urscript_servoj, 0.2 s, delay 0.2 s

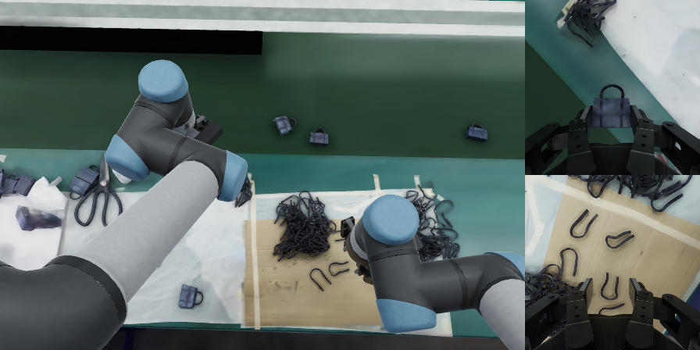R joints -171 -94 140 -137 -90 74, 318 -121 68, 0 0 -100, -91 -42 0, 42. L joints -201 -73 113 -130 -90 108, 539 241 79, 0 1 -100, -78 62 1, 42. Camera 121 65 988, 38 1 -93, 3 -100 0
servoj([-2.9888, -1.6391, 2.4481, -2.3833, -1.5702, 1.2905]) # right
rq_move(128) # right
servoj([-3.5109, -1.2694, 1.9695, -2.2685, -1.5691, 1.8765]) # left
rq_move(129) # left

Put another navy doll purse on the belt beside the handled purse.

servoj([-3.6045, -0.9664, 1.5935, -2.1954, -1.5690, 1.9581]) # left
rq_move(249) # left
